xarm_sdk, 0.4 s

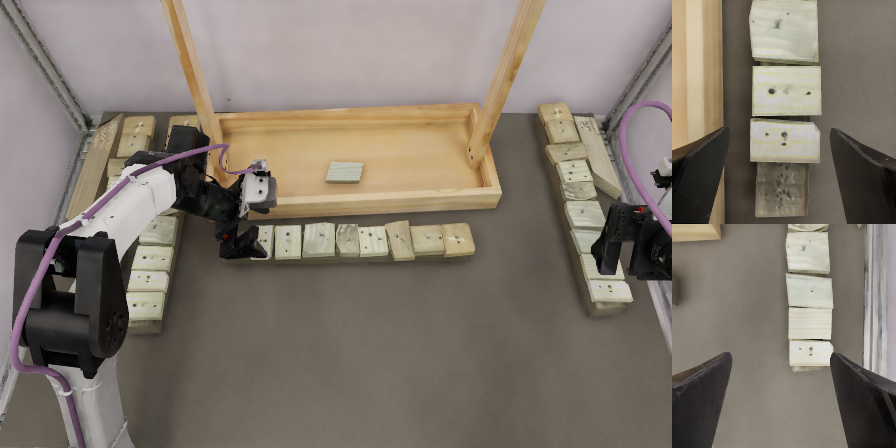R 342 -415 197, 76 0 -64, 0 -100 0, 80. L 432 144 85, 5 -78 -62, -100 -4 -4, 84. Camera -20 6 875, 51 1 -86, 1 -100 -1
right.set_servo_cartesian([341.8, -415.1, 197.0, 180.0, -49.9, 0.2])
right.set_gripper_position(774)
left.set_servo_cartesian([431.6, 143.8, 85.0, -176.4, -51.4, -90.7])
left.set_gripper_position(816)

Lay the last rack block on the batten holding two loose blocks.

right.set_gripper_position(771)
left.set_servo_cartesian([451.7, 126.2, 130.7, -179.0, -52.0, -76.9])
left.set_gripper_position(820)
